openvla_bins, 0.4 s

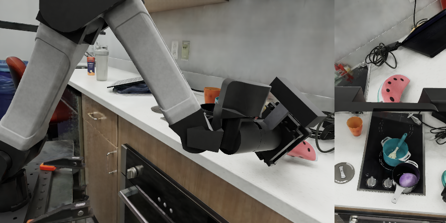R 249 75 485, 87 1 50, 34 71 -61, 28. Camera 234, 7 -96 -28

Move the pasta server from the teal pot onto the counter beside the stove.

128 127 128 129 128 127 196
